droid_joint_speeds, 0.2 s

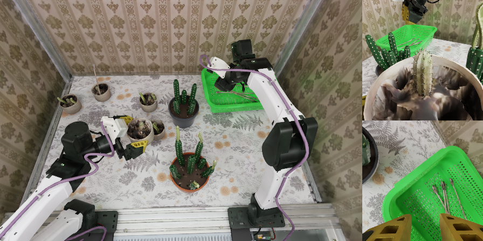R joints 9 110 106 -50 -9 -49, 488 -201 226, 55 24 -80, 76 -54 36, 25. L joints -18 48 29 6 42 10, 237 107 253, 47 -86 -17, -88 -48 -1, 83. Camera -91 -12 840, 54 -3 -84, -3 -100 2

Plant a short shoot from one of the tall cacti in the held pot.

[0.12, -0.20, -0.08, -0.08, -0.09, 0.16, 0.71, 0.00, 0.00, 0.00, 0.00, 0.00, 0.00, 0.22]
